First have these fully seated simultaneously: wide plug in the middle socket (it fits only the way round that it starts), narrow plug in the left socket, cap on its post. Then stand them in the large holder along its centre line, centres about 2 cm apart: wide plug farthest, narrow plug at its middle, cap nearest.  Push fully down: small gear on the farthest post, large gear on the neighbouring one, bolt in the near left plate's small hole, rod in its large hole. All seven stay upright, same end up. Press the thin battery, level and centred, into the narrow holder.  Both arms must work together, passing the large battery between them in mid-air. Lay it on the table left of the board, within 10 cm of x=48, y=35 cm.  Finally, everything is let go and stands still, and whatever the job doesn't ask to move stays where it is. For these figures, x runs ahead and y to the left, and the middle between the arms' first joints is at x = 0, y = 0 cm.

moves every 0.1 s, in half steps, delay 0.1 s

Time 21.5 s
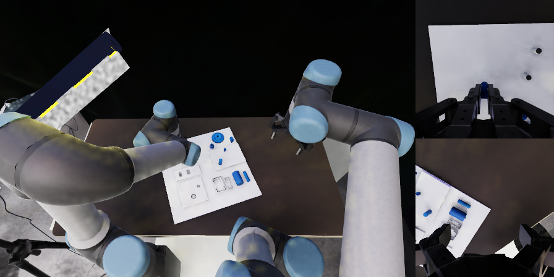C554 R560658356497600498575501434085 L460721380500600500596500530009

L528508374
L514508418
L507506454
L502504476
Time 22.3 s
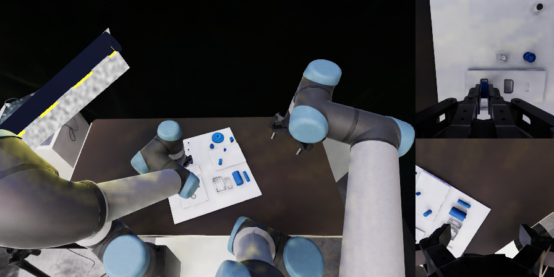C554 R560658356497600498575501434085 L463722364500600500595500531009

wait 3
L499504502
L499510502
L497510500
L498508499
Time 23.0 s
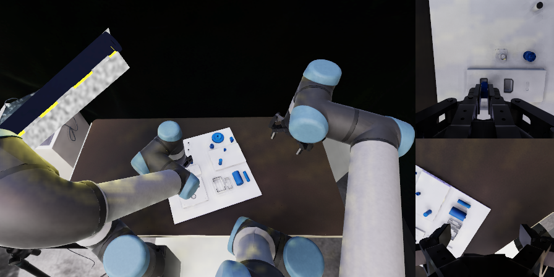C554 R560658356497600498575501434085 L464722364500600500595500531009

L498506499
L498506499
L497506500
L497506500
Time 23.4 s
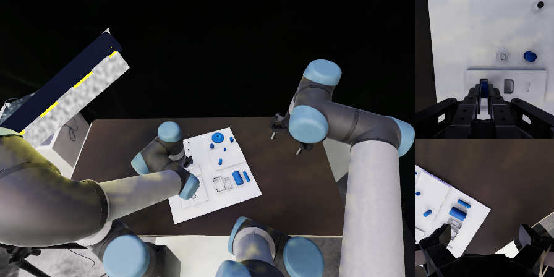C554 R560658356497600498575501434085 L464723364500600500595500531009

L497506500
L498504499
L498504499
L498504499
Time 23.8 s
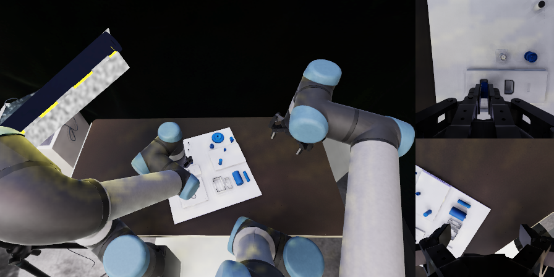C554 R560658356497600498575501434085 L464723364500600500595500531009

L498504499
L498504499
L500500500
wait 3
L498498499
L497494500
L496492499
L496492499
L497494500
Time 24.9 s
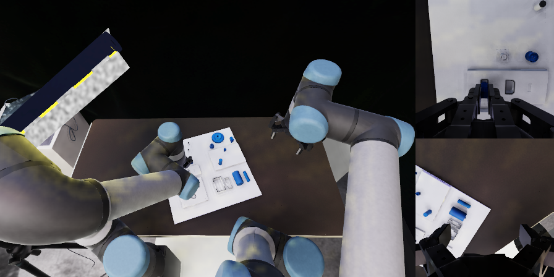C554 R560658356497600498575501434085 L463723364500600500595500531009

L499494502
L500494503
L503494503
L503496503
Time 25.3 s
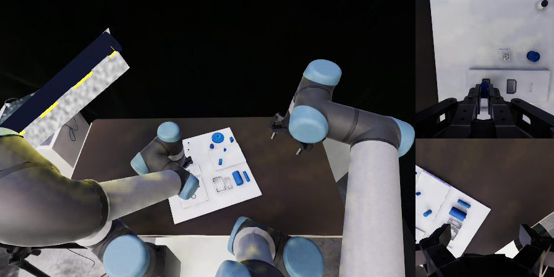C554 R560658356497600498575501434085 L463723364499600500595501531009

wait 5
L500502500
L500504500
L500504500
L500504500
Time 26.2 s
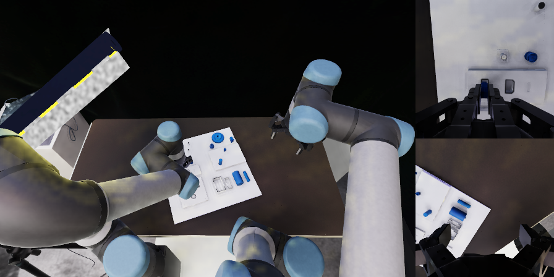C554 R560658356497600498575501434085 L463722364500600500595500531009

L498506499
L498506499
L497506497
L498504499
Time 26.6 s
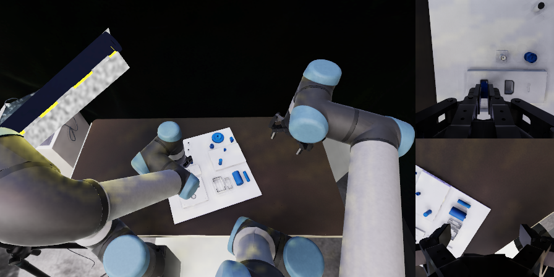C554 R560658356497600498575501434085 L463723364500600500595500531009

L498504499
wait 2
L498502499
L498502499
L500502500
L500504500
hold
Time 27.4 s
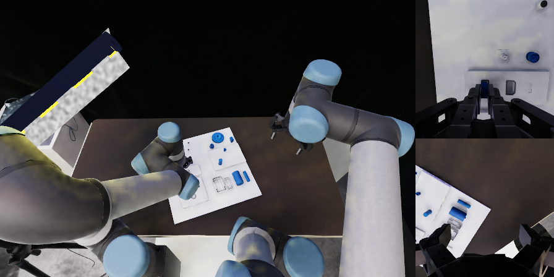C554 R560658356497600498575501434085 L463724364500600500595500531009

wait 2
L500502500
hold
L500504500
L500504500
L500506500
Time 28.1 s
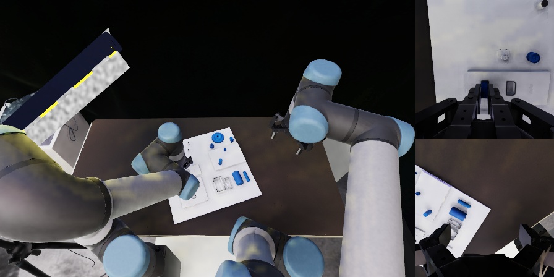C554 R560658356497600498575501434085 L463724364500600500595500531009

L500506500
L500506500
L500506500
L500506500
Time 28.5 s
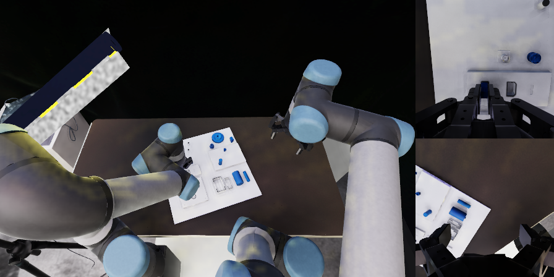C554 R560658356497600498575501434085 L463725364500600500595500531009

L500506500
L500504500
hold
hold
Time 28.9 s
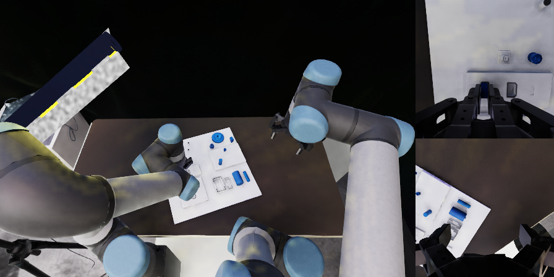C554 R560658356497600498575501434085 L463726364500600500595500531009

hold
L500502500500500500516
L500502500500500500516
L500500500500500500516
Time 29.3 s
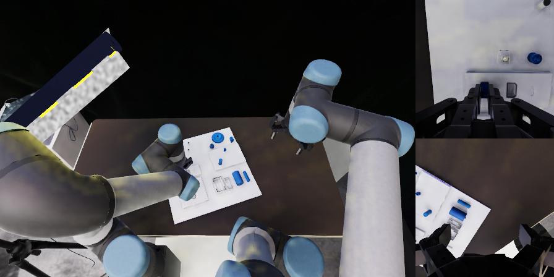C554 R560658356497600498575501434085 L463726364500600500595500531009

L498500499500500500516
L498492499500500500513
L498484499
L500482500
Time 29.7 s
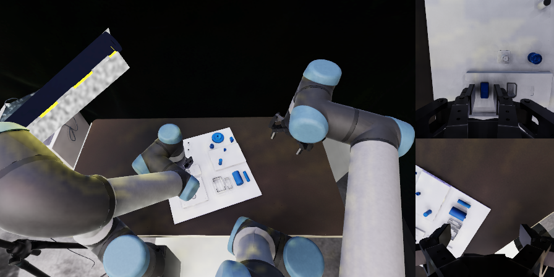C554 R560658356497600498575501434085 L463726364500600500595500531025

L500476500
L502472501
L502472501
L503478503
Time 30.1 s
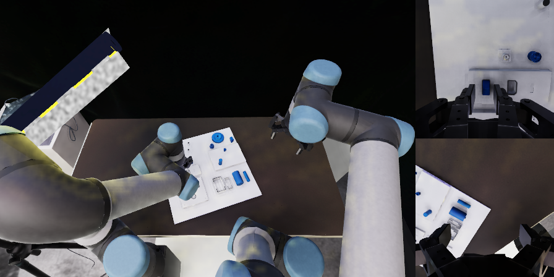C554 R560658356497600498575501434085 L463724364499600500595501531025

L503484503
L503488503
L503492503
L503492503
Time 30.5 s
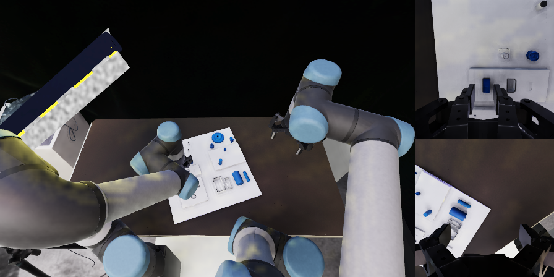C554 R560658356497600498575501434085 L463722363499600500595501531025

L503494503
L503496503
hold
hold
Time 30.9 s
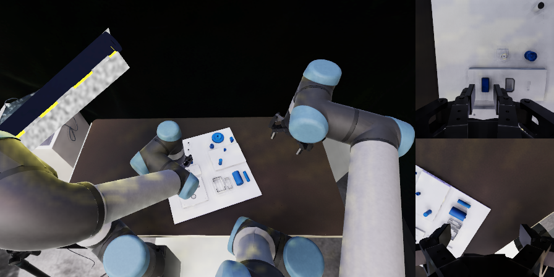C554 R560658356497600498575501434085 L463721364500600500595500531025

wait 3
L524500531
L573504587
L596508615
L587510602
L562510573
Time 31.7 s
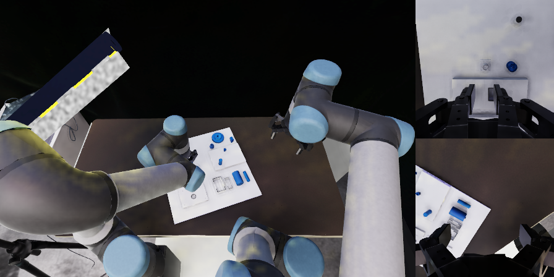C554 R560658356497600498575501434085 L471721373500600501595500531025

L536508541
L517506520
L506504508
L502504501
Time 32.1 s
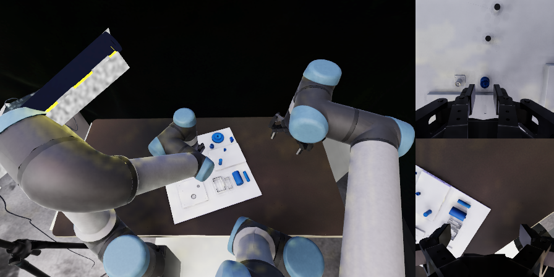C554 R560658356497600498575501434085 L476722379500600501595500531025

hold
L497502497
L495500496
L497500497
L497500497
L497498497
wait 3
